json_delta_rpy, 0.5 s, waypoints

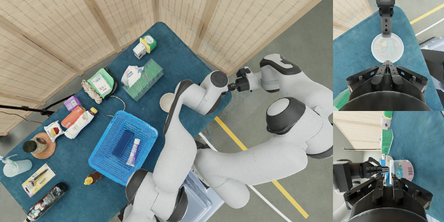R 269 -564 96, 40 89 -20, -8 -18 -98, 18. L 306 -472 91, -1 0 -100, -91 40 0, 1. Camera 288 -201 1016, 8 -6 -99, -62 -79 0

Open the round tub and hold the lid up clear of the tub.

{"right": {"position": {"x": 1.6, "y": 2.5, "z": 3.2}, "rotation": {"roll": -0.1, "pitch": 0.1, "yaw": 0.2}}, "left": {"position": {"x": -1.5, "y": 1.3, "z": -2.1}, "rotation": {"roll": 0.3, "pitch": 0.0, "yaw": 0.0}, "grip": 0.00}}
